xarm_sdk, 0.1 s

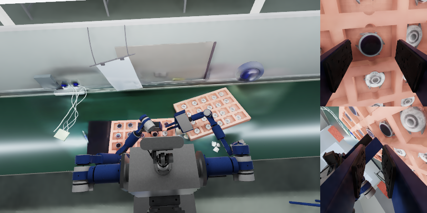R 369 -58 114, -12 90 -42, -57 -41 -72, 19. L 357 44 76, 12 -17 -98, -10 -98 16, 53. Camera -169 10 1285, 53 -2 -85, -6 -100 -2
right.set_servo_cartesian([369.4, -58.0, 114.0, -120.1, 33.9, -10.5])
right.set_gripper_position(184)
left.set_servo_cartesian([356.9, 43.8, 76.5, 170.5, -7.5, -4.5])
left.set_gripper_position(523)

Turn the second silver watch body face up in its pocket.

right.set_servo_cartesian([368.8, -51.4, 104.1, -129.2, 28.9, -12.3])
right.set_gripper_position(0)
left.set_servo_cartesian([358.3, 52.4, 82.8, 162.8, -11.3, -6.7])
left.set_gripper_position(568)
